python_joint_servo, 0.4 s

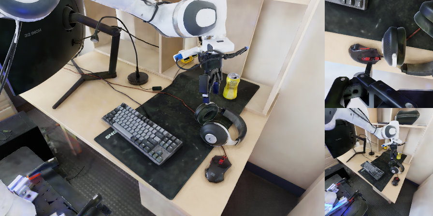R joints 2 38 -26 -84 -1 115 66, 635 -282 194, -17 -24 -96, 98 3 -18, 88. Camera 64 -470 638, 62 44 -65, 58 -82 0
arm.servo_j([0.028, 0.661, -0.462, -1.459, -0.019, 1.998, 1.158])
arm.gripper.move(0.088)

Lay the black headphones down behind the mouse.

finish()
